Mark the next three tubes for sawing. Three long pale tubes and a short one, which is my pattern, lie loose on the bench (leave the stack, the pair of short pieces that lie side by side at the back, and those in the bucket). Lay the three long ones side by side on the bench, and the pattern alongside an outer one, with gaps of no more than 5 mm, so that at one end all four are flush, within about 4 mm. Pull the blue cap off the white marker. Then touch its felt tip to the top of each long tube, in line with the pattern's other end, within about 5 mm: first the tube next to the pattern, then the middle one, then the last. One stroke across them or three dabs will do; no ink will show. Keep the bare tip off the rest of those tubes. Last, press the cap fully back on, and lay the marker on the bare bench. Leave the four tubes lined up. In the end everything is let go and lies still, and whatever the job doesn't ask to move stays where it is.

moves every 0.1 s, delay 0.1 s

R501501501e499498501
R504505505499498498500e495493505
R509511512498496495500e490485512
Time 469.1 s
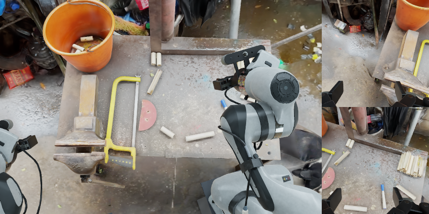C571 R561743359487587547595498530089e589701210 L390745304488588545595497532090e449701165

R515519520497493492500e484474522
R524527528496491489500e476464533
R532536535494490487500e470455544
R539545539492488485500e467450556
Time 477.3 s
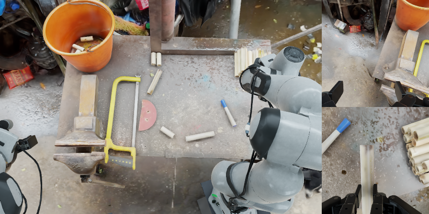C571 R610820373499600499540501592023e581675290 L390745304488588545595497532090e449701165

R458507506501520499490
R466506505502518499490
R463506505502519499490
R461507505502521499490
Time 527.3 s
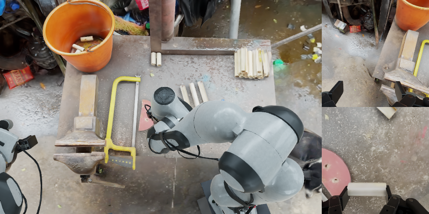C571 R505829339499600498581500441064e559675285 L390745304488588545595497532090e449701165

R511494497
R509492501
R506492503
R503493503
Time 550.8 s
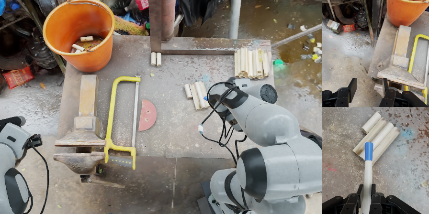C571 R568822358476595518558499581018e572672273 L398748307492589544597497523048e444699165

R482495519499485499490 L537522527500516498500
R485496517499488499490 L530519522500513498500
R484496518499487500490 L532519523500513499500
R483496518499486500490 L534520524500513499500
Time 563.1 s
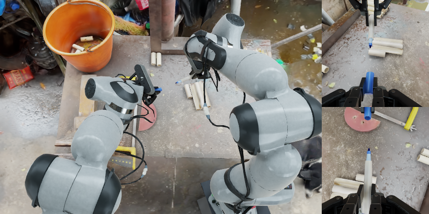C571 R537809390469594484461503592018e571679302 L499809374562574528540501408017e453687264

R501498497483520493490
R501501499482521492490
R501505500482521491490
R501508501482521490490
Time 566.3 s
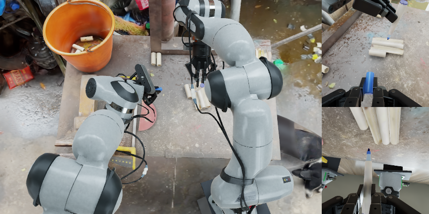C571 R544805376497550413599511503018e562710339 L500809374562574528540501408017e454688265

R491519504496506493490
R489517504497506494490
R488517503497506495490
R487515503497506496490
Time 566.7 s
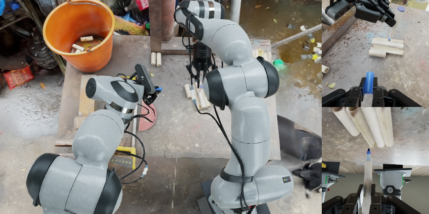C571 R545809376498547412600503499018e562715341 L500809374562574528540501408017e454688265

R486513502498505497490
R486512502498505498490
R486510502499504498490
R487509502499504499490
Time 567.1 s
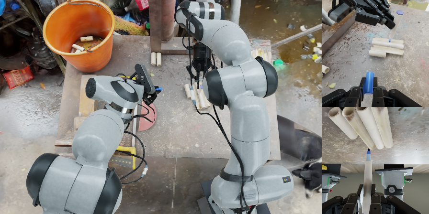C571 R545811376497545411600501497018e562717342 L500809374562574528540501408017e454688265

R487508502499503499490
R487508502499503499490
R489508502
R493506501
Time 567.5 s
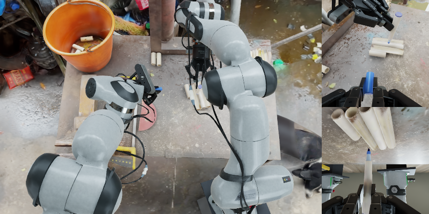C571 R543811376495545411600501494018e561718343 L500809374562574528540501408017e454688265

R496504501
hold
R501498501
R502497500
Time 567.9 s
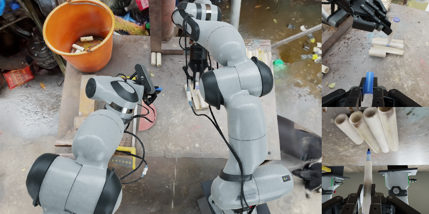C571 R541813377495545411600499494018e560720343 L500809374562574528540501408017e454688265

R501497500
R501498499
R500498498
R500498498
R500498498
R500498498
R500498498
R500502499
R500505500
R499507501
R499509500
R499511500
R499512500
R499513499
R499514499
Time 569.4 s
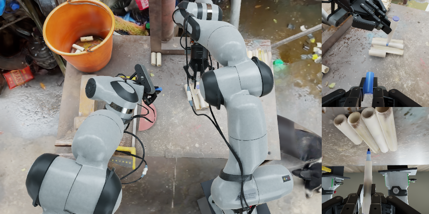C571 R542813377495545411600499494018e560720344 L500809374562574528540501408017e453687264

R499514498
R499513499
R499511499
R499510500
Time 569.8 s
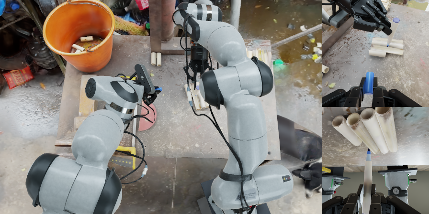C571 R542814376495544410600499494018e560720344 L500809374562574528540501408017e453687264

R499510500
R499510500
R499509500
R500506500
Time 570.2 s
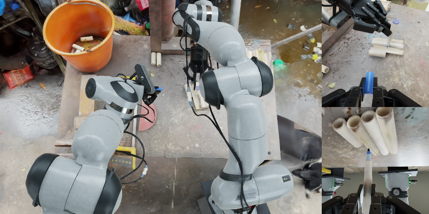C571 R542816376495545411600499494018e560721344 L500809374562574528540501408017e453687264

R501503500
R501503501
R501503500
R501503500
R501503500
R501503500
R501503500
R501503501
R501503501
R501503501
R501490497
R502478494
R502471494
R502464494
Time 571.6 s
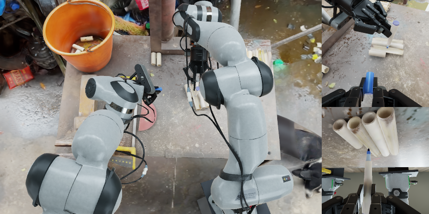C571 R542816376494545411600500494018e560721344 L500809374562574528540501408017e453687264

R503464495
R504466495
R508474497
R513481499
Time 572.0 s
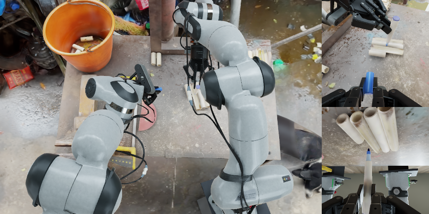C571 R542812377494546411600501494018e561718343 L500809374562574528540501408017e453687264

R516487500
R517490501
R517492502
R513492501498498499490
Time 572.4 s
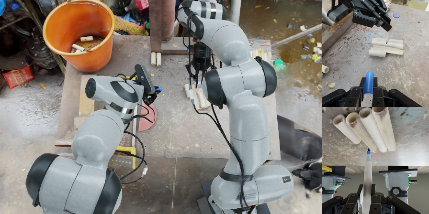C571 R544812378492546412600501492018e562718343 L500809374562574528540501408017e453687264

R511494502498498498490
R510495502499497498490
R509495503499497498490
R508496504499497498490
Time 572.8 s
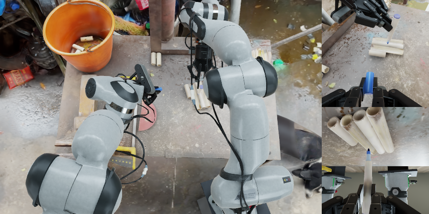C571 R545814377491545411600502491018e563719344 L500809374562574528540501408017e453687264

R508497505500497498490
R508495505500497498490
R508492505500497498490
R508490505500497498490
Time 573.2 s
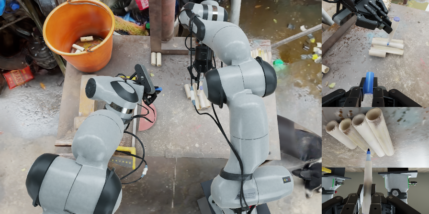C571 R546816377491544411600502491018e563721344 L500809374562574528540501408017e453687264

R508489505500497498490
R508489505500497498490
R508489505500497498490
R506489504
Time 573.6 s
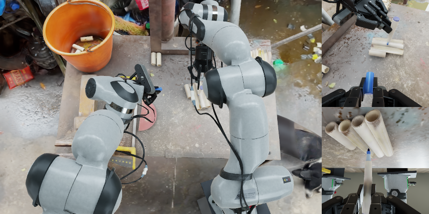C571 R546816378492545411600502492018e563721344 L500809374562574528540501408017e453687264

R504491502
R502494500
R501498499
hold
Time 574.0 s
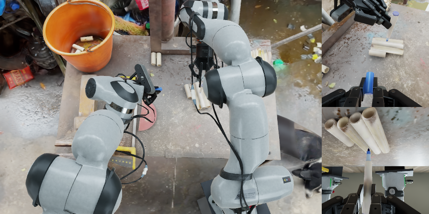C571 R548813379494545411600501494018e563721344 L500809374562574528540501408017e453687264

R500501498
hold
hold
hold
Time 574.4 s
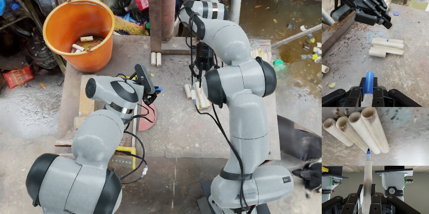C571 R548813378494544411600500494018e563721344 L500809374562574528540501408017e453687264

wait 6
R499502501
R499505502
R499505502
R499507502
R499508502
R499509502
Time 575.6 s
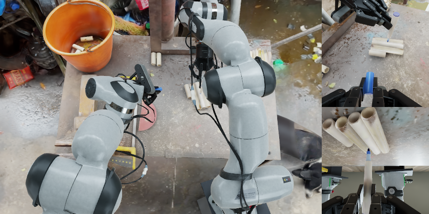C571 R548814378495544410600500494018e562722345 L500809374562574528540501408017e453687264

R499509502
R499509502
R499508501
R499507502
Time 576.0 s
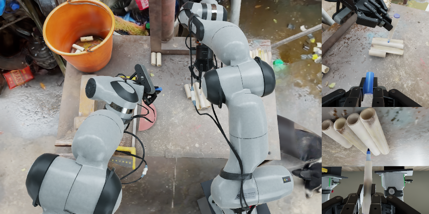C571 R548815378495543410600500494018e562722345 L500809374562574528540501408017e453687264

R499506502
R499506502
R499506502
R499505502
R499504501
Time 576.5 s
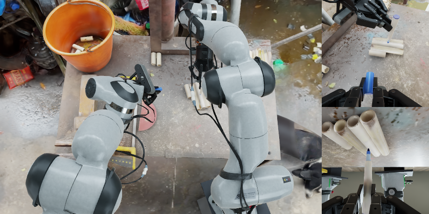C571 R548816378495544410600500494018e562722345 L500809374562574528540501408017e453687264

R499503500
R499502500
R499502500
R499502500
R500502500
R500502500
R500502500
R500502500
R500502500
R500502500
R500490497
R501477494
R501470494
R501464494
R502465495
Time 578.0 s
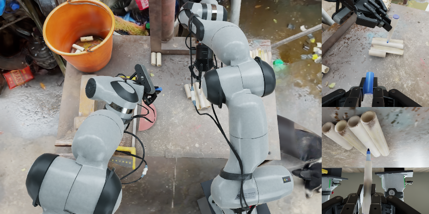C571 R548815378494545411600501494018e562721344 L500809374562574528540501408017e453687264

R504469494
R508477495
R512484497
R515490498497501499490
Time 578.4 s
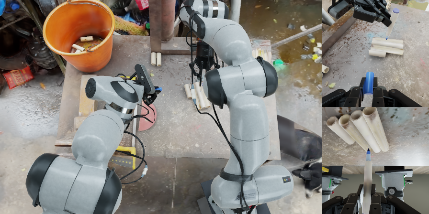C571 R548811379495547412600501494018e563719343 L500809374562574528540501408017e453687264

R515493500497501500490
R514495500497501500490
R511494500497500500490
R508496501497500500490
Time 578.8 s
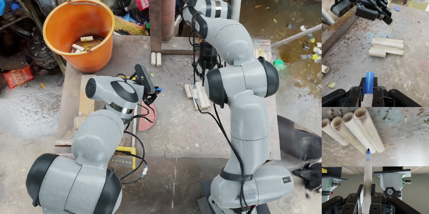C571 R551812379494547412600500493018e564719344 L500809374562574528540501408017e453687264

R506497501
R505498502
R505499503
R505499504
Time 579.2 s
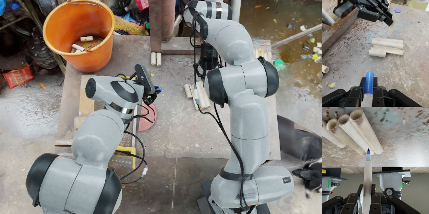C571 R552814379494546411600500493018e564720344 L500809374562574528540501408017e453687264

R505497504
R504494504
R504492504
R504491505
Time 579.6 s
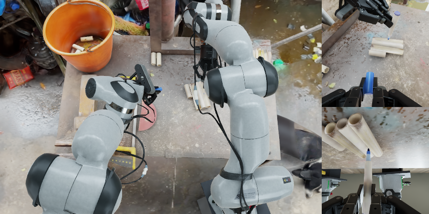C571 R552816379494546411600500493018e564721345 L500809374562574528540501408017e453687264

R504490505
R504490504
R504491503
R503493501
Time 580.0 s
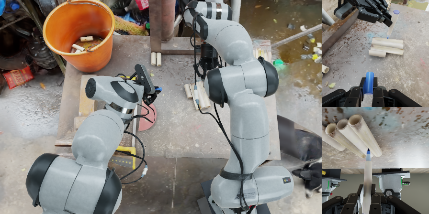C571 R553814380494546411600500493018e564721345 L500809374562574528540501408017e453687264

R501496500
hold
hold
hold
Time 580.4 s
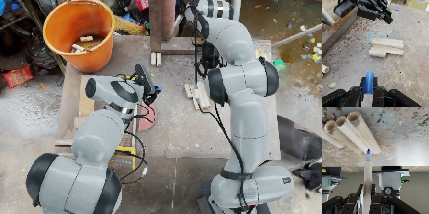C571 R553813380494545411600500493018e565722345 L500809374562574528540501408017e453687264

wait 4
R499502501
R499504501
R499506501
R499508501
R500509501
R500509501
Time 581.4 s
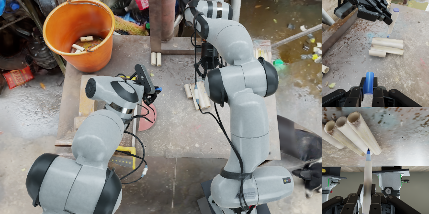C571 R553814380494544410600500493018e564723345 L500809374562574528540501408017e453687264

R500509500
R501508500
R500507501
R500506501
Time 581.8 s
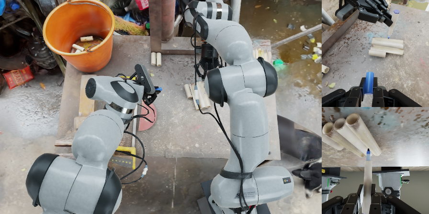C571 R553815379494543410600500493018e564723346 L500809374562574528540501408017e453687264

R500506501
R500505501
R500505501
R500504501
R500503500
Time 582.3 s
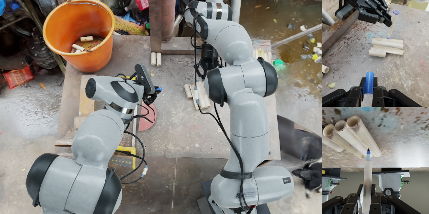C571 R553816380494544410600500493018e564723346 L500809374562574528540501408017e453687264

R500503500
R500503500
R500503500
R500503500
R500503500
R501503500
R501503500
R501503500
R501503500
R501492497
R502481495
R503472493
R503463491
R503462490
R502464489
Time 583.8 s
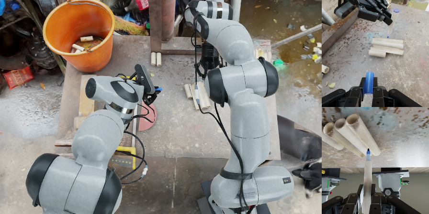C571 R554813380494546411600500494018e565721344 L500809374562574528540501408017e453687264

R499471491502497507490
R497477492505494513490
R495481494509492518490
R493482494510491521490
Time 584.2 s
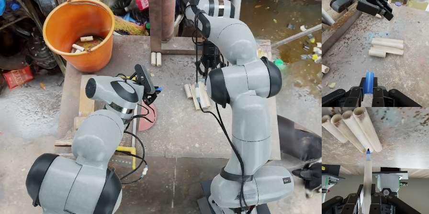C571 R553811380494549413600508497018e565716342 L500809374562574528540501408017e453687264

R492481494511490522490
R493480494511490522490
R494480494511490521490
R494480494511490521490
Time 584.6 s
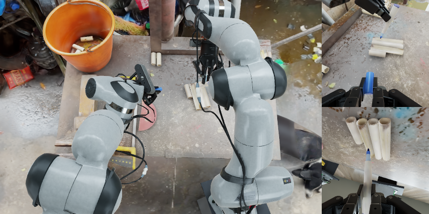C571 R551811382492559419595529511018e566709338 L500809374562574528540501408017e453687264

R494481493512489520490
R494482493512488520490
R494482493512488520490
R494482493512487519490
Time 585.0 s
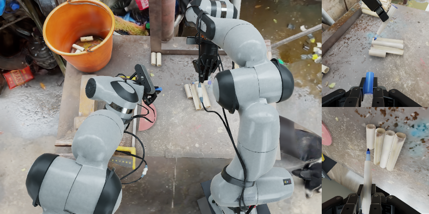C571 R548810384488568428583547531018e567702333 L500809374562574528540501408017e453687264

R494483493512487519490
R494483493513486518490
R494483493513486518490
R493483493513486517490
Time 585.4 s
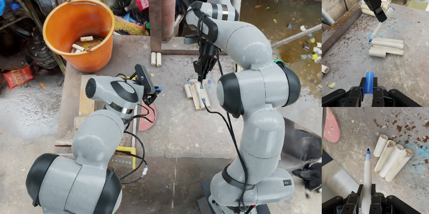C571 R546810386486576436567555551018e569696328 L500809374562574528540501408017e453687264

R493483493513486516490
R493483493513485516490
R493483493513485516490
R493484493514485516490
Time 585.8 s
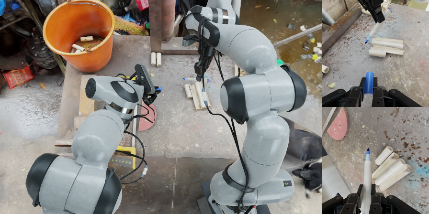C571 R544810387484582445550555567018e570692323 L500809374562574528540501408017e453687264

R492484493514485515490
R491484493514485515490
R490483492514484514490
R490483493514484514490
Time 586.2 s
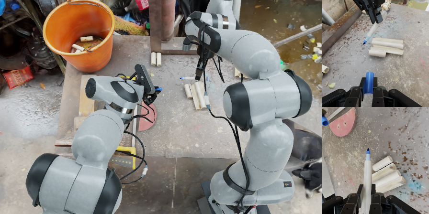C571 R542810388483588455527548583018e570688318 L500809374562574528540501408017e453687264

R489483493514484514490
R489484493514485514490
R489484493514485513490
R489484494514484512490
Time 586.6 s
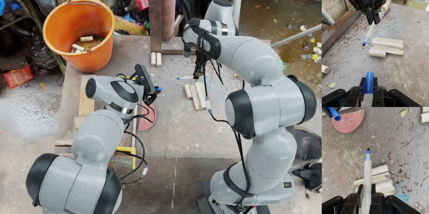C571 R540810390481593468501533594018e570683311 L500809374562574528540501408017e453687264

R489484493514484512490
R488484493514484511490
R485486491513485511490
R483487489511486510490
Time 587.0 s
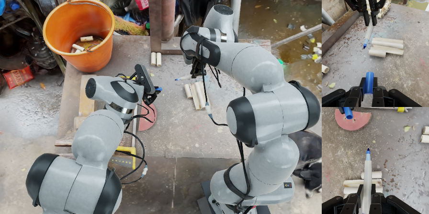C571 R537810391479595477481519596018e570681307 L500809374562574528540501408017e453687264

R479488485508489510490
R478489484506493510490
R481489485503496509490
R484489487502498508490
